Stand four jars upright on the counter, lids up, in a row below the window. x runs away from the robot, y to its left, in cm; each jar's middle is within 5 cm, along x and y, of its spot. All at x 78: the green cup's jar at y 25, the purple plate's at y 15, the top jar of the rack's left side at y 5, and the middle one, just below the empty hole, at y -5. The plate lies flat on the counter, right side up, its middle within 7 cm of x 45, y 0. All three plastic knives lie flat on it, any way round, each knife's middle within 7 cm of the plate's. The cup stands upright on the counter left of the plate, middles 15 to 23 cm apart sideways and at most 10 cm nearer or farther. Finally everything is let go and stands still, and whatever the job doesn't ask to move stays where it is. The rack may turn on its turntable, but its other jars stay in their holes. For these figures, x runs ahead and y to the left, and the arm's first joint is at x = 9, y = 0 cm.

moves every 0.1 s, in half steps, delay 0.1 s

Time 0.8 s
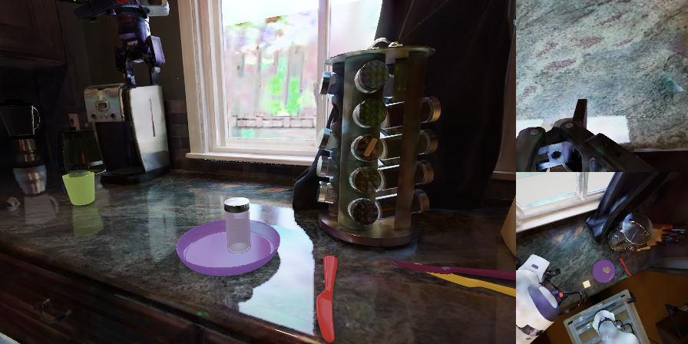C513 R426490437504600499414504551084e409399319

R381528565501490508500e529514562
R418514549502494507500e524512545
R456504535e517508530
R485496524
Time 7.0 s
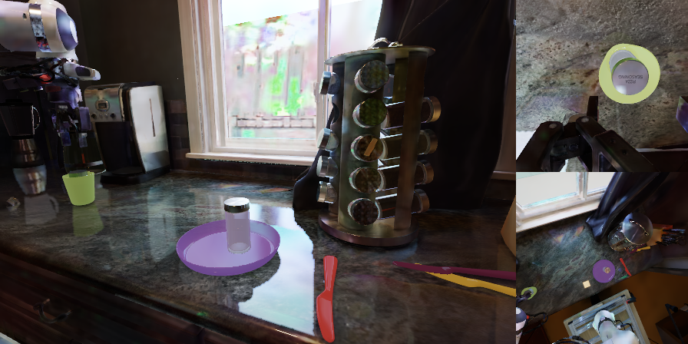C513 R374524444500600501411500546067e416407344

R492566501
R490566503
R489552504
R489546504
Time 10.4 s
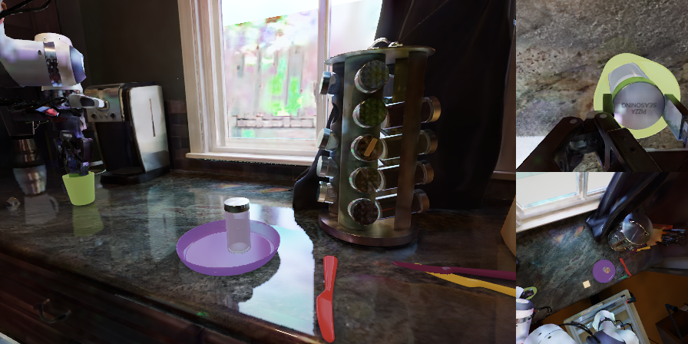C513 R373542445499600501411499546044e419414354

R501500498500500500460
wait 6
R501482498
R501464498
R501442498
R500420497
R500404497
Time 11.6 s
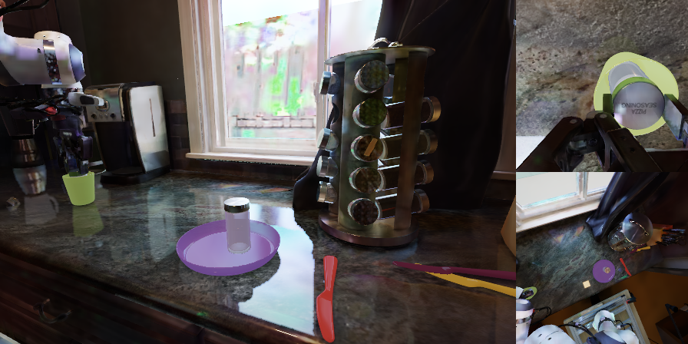C513 R373540445499600501412499547044e418413353

R501398496
R502398494
R503402492
R503404492
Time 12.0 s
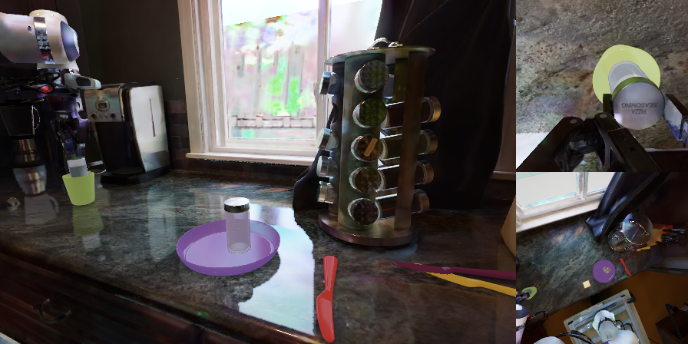C513 R372528445500600501412499547044e416409347

R503406492
R510410500
R518414506
R540438523
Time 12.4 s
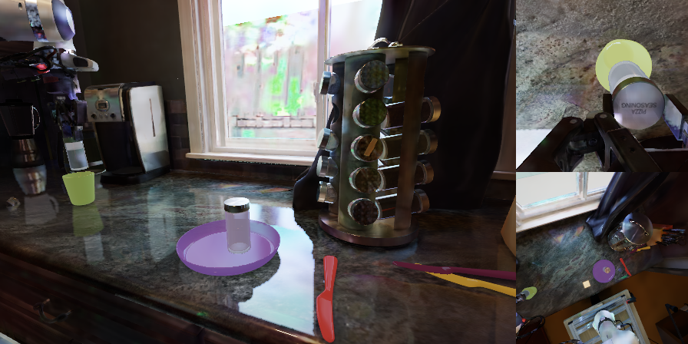C513 R373516446500600501412500547044e414406342

R559460535
R553478532
R558492539496496505490
R560500547496496505490
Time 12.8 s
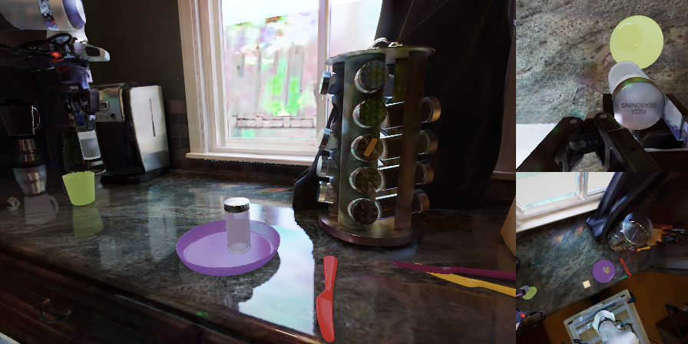C513 R382511449501600502412500548044e415406341

R566504555496496505490
R548502546
R551504548
R556504552
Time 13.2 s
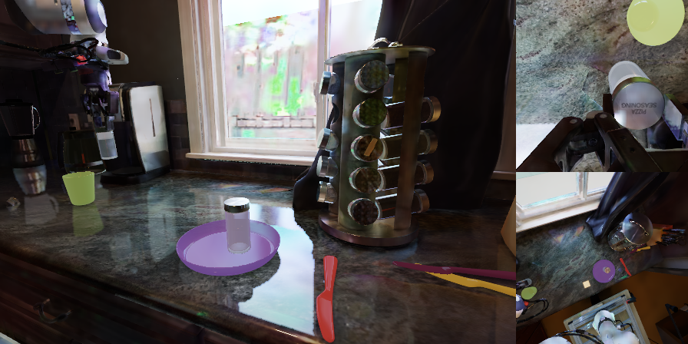C513 R391513455500600501412500548044e419408344

R568504559
R554500548
R556502552
R559504555
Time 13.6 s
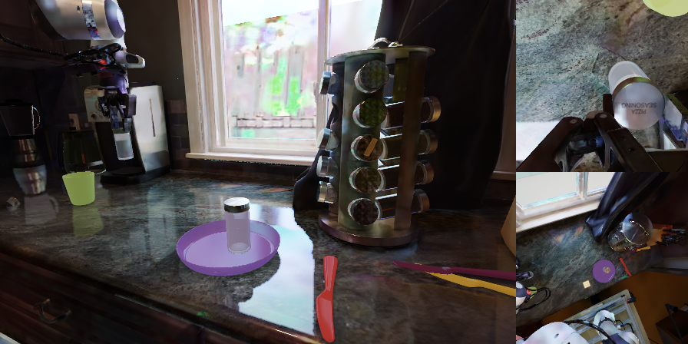C513 R400514461500600501412500548044e423411349

R567504561
R553502550
R556502552
R561504556
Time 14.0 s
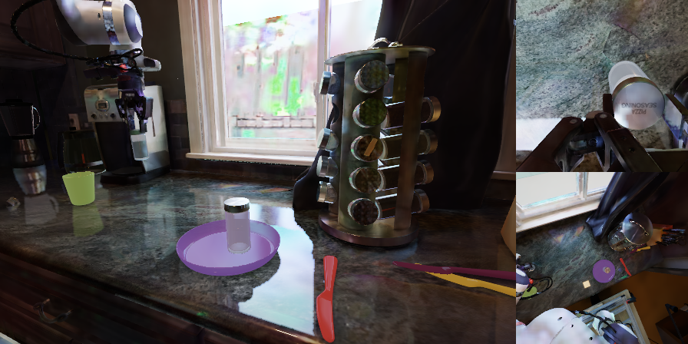C513 R409516468500600500412500548044e427415354

R570504560
R576506565
R579508567
R570506563
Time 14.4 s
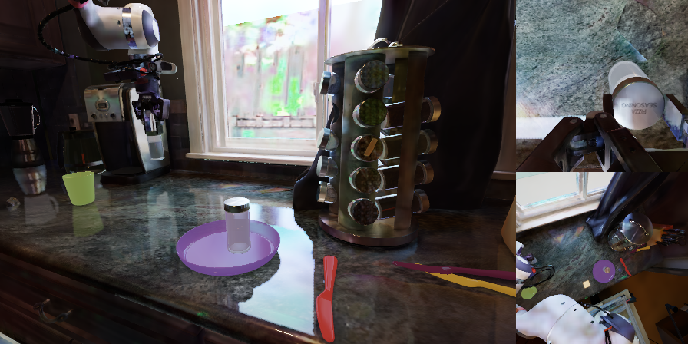C513 R420518474500600500412500548044e431420359

R567514563
R566520565
R552518554
R542534547
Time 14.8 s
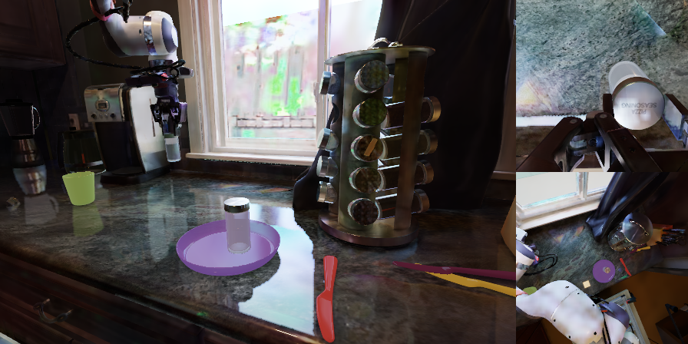C513 R431521481500600500412500548044e435427364

R532548541
R519560532
R510562527
R502544524
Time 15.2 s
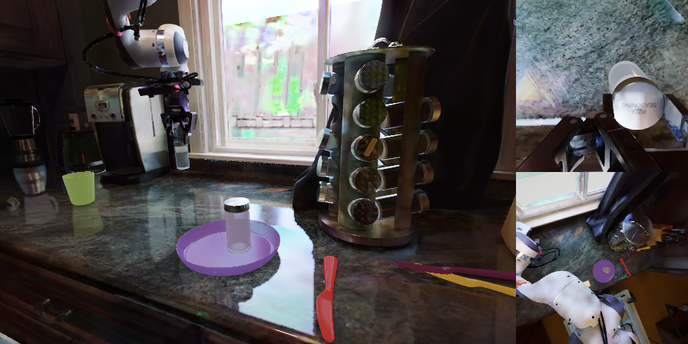C513 R436530484499600498412500548044e437433369

R500536523504496498490
R502526521506496499490
R502520521506496499490
R503518520
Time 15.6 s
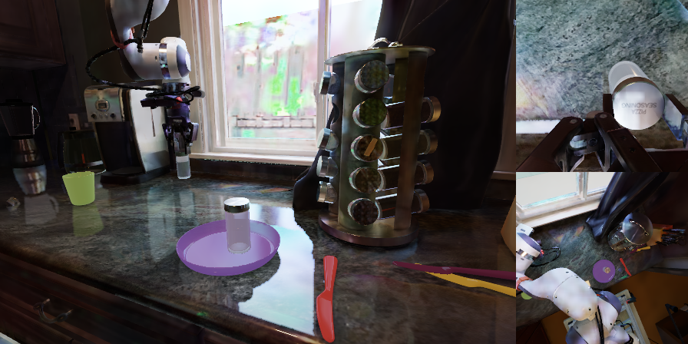C513 R436537485499600498412500547044e438437371

R502516517
R502514517
R501512516
R502512514
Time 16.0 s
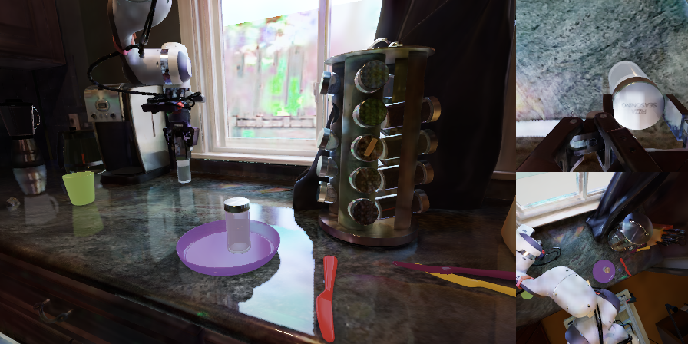C513 R436540486498600498412499547044e438438372

R502512514
R502508514
R502504514
R502498514
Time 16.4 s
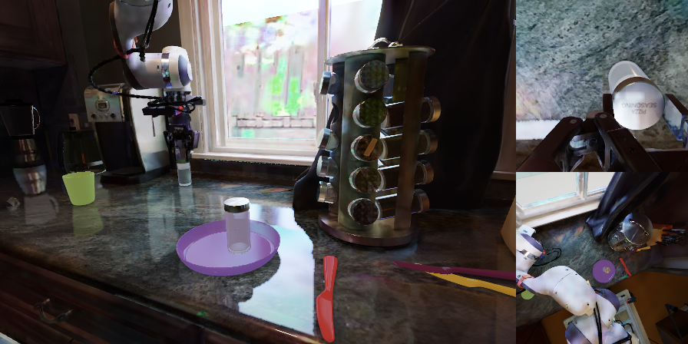C513 R436543486498600498412499547044e438439372

R502498514
R502498514
R502498514
R502498511
R501498508
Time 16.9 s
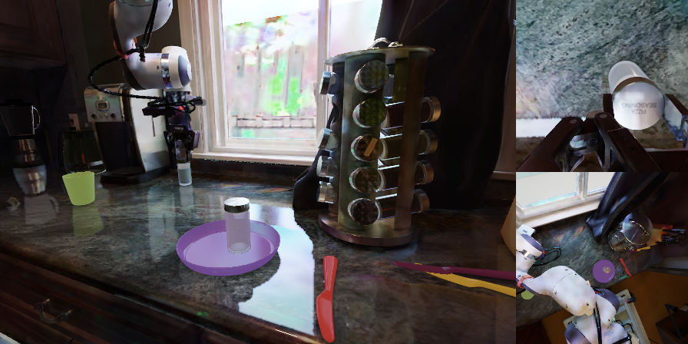C513 R436543486499600499412499547044e438439373

R501498506
hold
hold
hold
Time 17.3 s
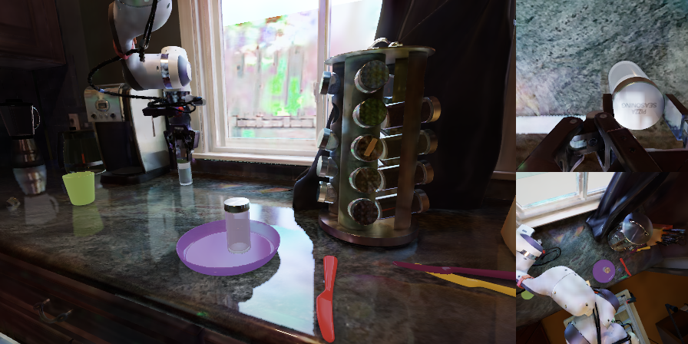C513 R436543487499600500411499546044e438439373

hold
hold
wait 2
R500500497500500500521
R500500497500500500521
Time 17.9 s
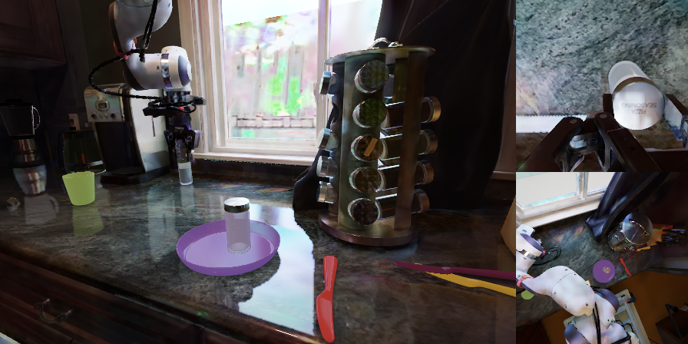C513 R436543488499600500411499546044e438440373

R500498497500500500521
R500498497498500499514
R500482497498500499505
R498464496
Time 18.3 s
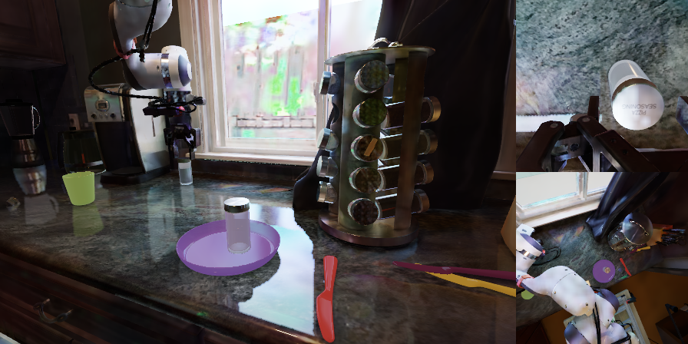C513 R436542488499600501411499546065e438439373

R498444493
R495428486
R477428470496500502500
R459434454
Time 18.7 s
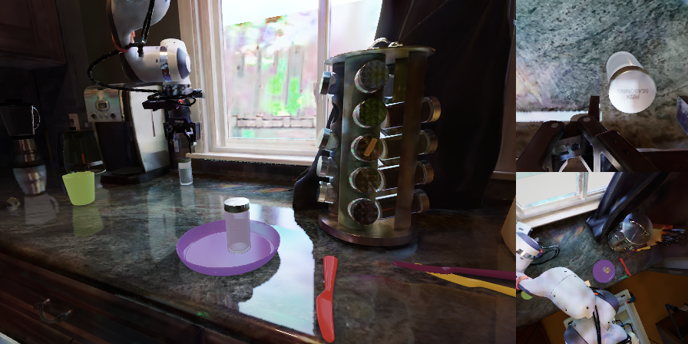C513 R436537489500600502411499546064e437438372

R439458434498502506500
R428480416497502508500
R432494414498504506500
R433500409498504506500
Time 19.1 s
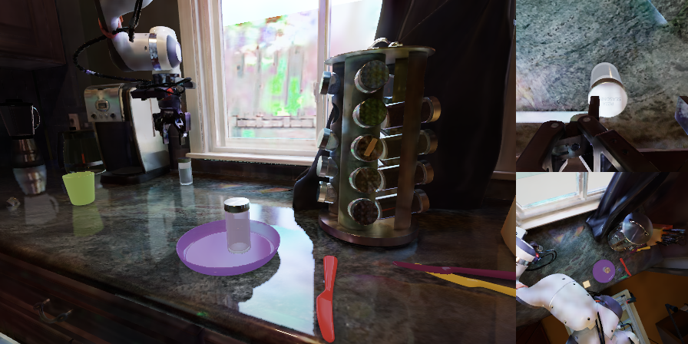C513 R428529485499600502410498544064e435431368

R433500407501506506500
R428500403501506506500
R449498419499506504500
R450498417499506504500
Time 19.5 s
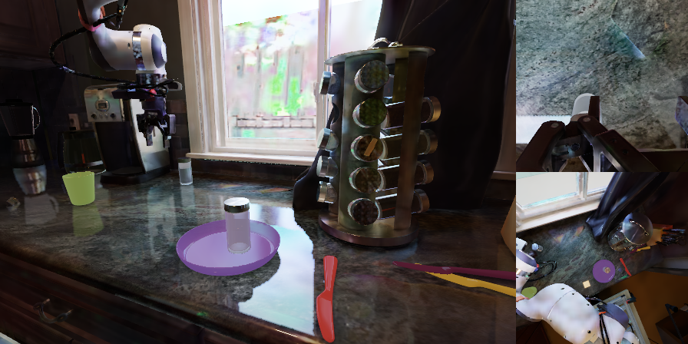C513 R417530477496600503410495543064e433425363

R445498416501506506500
R436498412501508506500
R454498425500508503500
R451498423500506503500
